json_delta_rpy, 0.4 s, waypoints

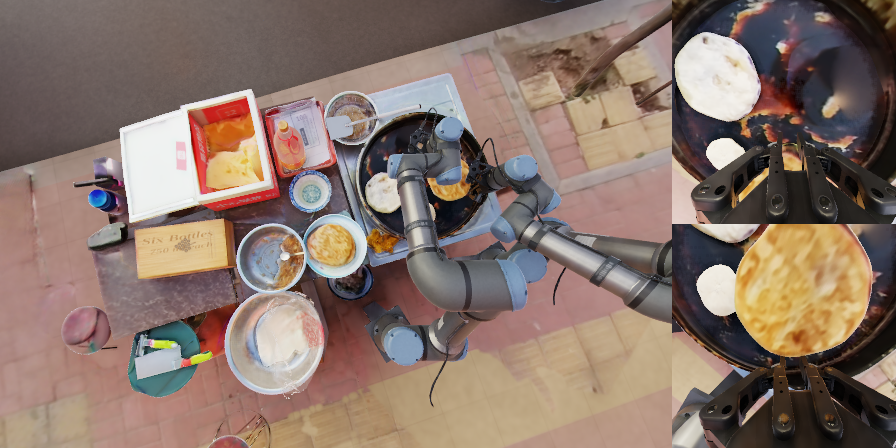R 317 -311 100, 8 2 -100, 57 -82 3, 24. L 499 -209 105, -1 -3 -100, 51 -86 2, 24. Camera 315 306 1250, 14 -7 -99, -52 -85 -1

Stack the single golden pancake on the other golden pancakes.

{"right": {"position": {"x": 27.6, "y": 82.6, "z": 1.3}, "rotation": {"roll": -0.2, "pitch": 0.2, "yaw": 22.3}}, "left": {"position": {"x": -24.5, "y": 143.1, "z": -0.2}, "rotation": {"roll": -0.3, "pitch": 0.3, "yaw": 22.3}}}
